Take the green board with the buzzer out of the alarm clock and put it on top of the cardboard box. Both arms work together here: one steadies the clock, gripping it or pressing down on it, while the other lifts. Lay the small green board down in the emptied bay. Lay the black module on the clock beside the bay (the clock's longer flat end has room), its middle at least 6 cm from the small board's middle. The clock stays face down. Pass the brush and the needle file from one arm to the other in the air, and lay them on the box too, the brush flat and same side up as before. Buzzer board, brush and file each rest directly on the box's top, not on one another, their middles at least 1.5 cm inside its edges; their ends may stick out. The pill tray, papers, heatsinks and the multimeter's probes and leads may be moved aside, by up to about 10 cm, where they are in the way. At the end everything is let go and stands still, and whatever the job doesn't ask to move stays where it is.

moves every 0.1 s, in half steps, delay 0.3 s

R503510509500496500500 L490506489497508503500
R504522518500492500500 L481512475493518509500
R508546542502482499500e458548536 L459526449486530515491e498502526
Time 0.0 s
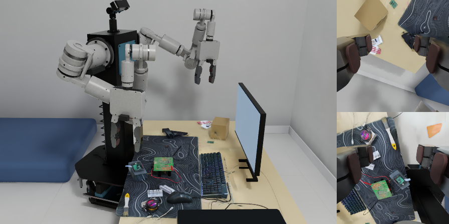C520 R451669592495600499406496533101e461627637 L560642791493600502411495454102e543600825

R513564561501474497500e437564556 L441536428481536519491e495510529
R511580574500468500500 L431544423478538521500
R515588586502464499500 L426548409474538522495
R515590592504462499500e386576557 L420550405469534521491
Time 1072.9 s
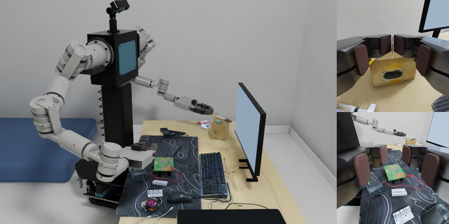C520 R477675608529519594595504469040e381624546 L577699795584514448448502415013e411648854

L521508486504502505500
L526508478506502506500
L532508476505502509500
L527514474506504511500
L525518474506504511500
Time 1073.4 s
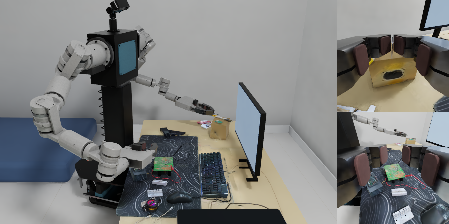C520 R477675608529519594595504469040e381624546 L580700793584517449448502415013e415647860

L519512481504502505500
L512508487
L506510494
L506512498501502502500
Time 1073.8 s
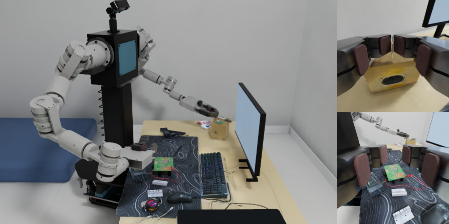C520 R477675608529519594595504469040e381624546 L586703789582524448446501416013e430641879

L506514498
L505512496e500510489
L503512497e497514484
L503510497
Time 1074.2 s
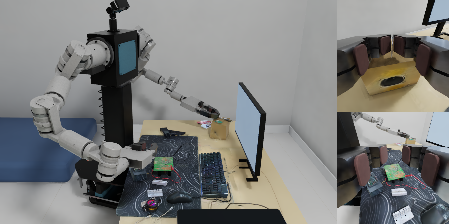C520 R477675608529519594595504469040e381624546 L587705787581525448445502416013e433642880

L504506499
hold
hold
hold
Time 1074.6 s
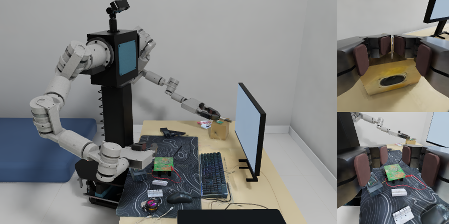C520 R477675608529519594595504469040e381624546 L588708787581525447445501416013e434643878

L498502501
L496504501
L499504503500498500511
L501500502500498500511
hold
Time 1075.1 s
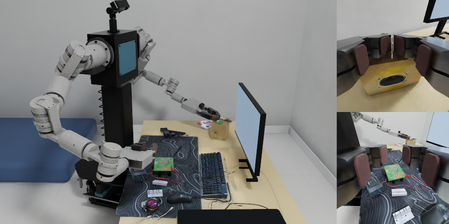C520 R477675608529519594595504469040e381624546 L588708787581525447445501416013e434644877

hold
hold
hold
hold
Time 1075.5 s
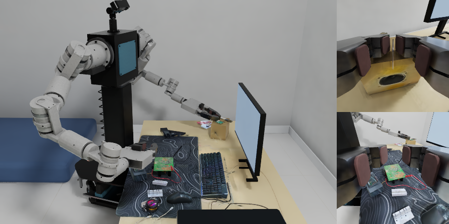C520 R477675608529519594595504469040e381624546 L588708787582525448446501416023e433644877

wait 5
L496496501
L491492505
L492478507
L492468507
L487460511500504500509
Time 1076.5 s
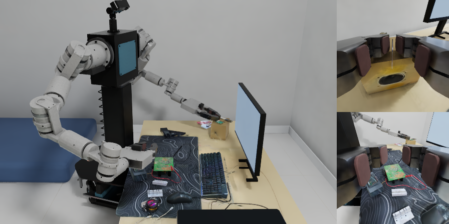C520 R477675608529519594595504469040e381624546 L587708787582525448446501416023e433643878

L483458519500506500509
L476454529500512500525
L471448538500516500522
L475458532502514499518
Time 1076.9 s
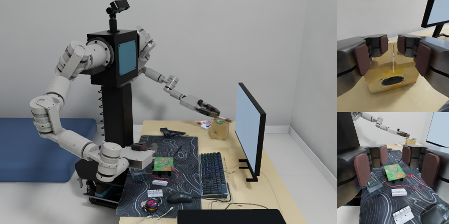C520 R477675608529519594595504469040e381624546 L585701789581525447445501417031e433636885

L483472523502510499510
L491486512
L498498505
hold
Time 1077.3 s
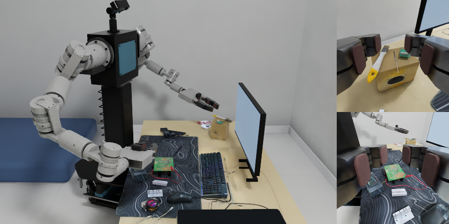C520 R477675608529519594595504469040e381624546 L581691796576523439437502422064e435624895

hold
hold
hold
hold
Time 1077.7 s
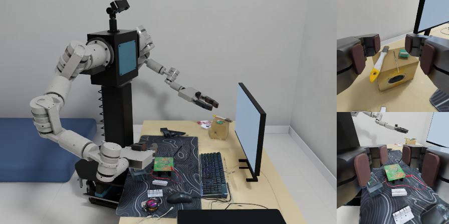C520 R477675608529519594595504469040e381624546 L580690797575524438436502423065e436621896

hold
hold
hold
hold
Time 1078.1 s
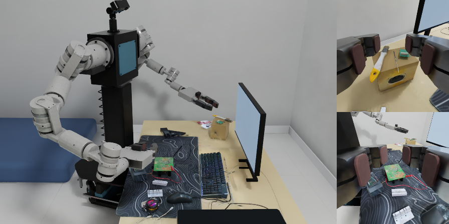C520 R477675608529519594595504469040e381624546 L580690797575524438436502423066e436621896

hold
hold
hold
hold
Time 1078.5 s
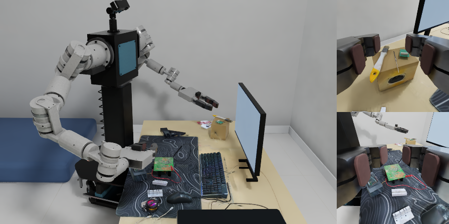C520 R477675608529519594595504469040e381624546 L580690797575524438436502423066e436621896

hold
hold
hold
hold
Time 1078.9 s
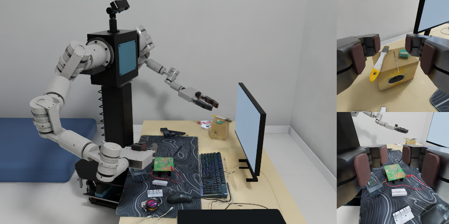C520 R477675608529519594595504469040e381624546 L580690797575524438436502423066e436621896

done
